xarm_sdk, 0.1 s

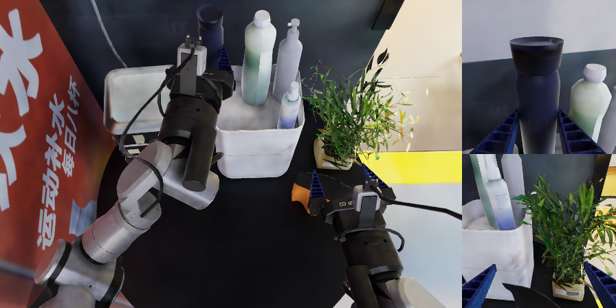R 439 -216 298, 97 14 -21, 15 -99 0, 103. L 628 53 460, 98 -16 -9, -16 -99 1, 45. Camera 154 7 1059, 39 1 -92, 1 -100 0
right.set_servo_cartesian([439.2, -215.7, 298.5, -179.5, -78.1, 8.0])
right.set_gripper_position(848)
left.set_servo_cartesian([628.0, 52.7, 459.5, 174.7, -84.7, -3.8])
left.set_gripper_position(368)

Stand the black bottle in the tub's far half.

right.set_servo_cartesian([439.2, -215.7, 298.3, -179.8, -78.0, 8.3])
left.set_servo_cartesian([648.5, 22.2, 439.4, 174.9, -85.0, -10.7])
left.set_gripper_position(0)
